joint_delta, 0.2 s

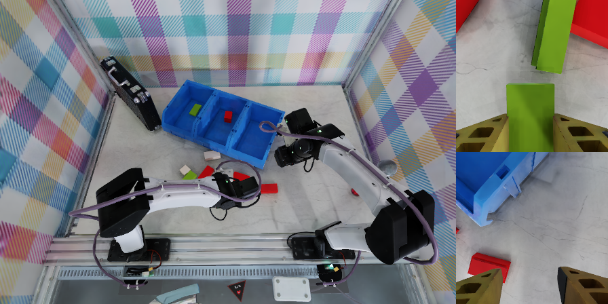R joints 22 78 62 -55 1 2, 276 -198 141, 31 10 -95, 34 -94 1, 44. L joints -70 102 64 -46 -21 -72, 171 18 47, 37 4 -93, 6 -100 -2, 31. Camera -109 -2 852, 50 1 -87, -1 -100 -1

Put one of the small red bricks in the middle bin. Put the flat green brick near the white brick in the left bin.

R500500500500500500501 L574497618388540642493
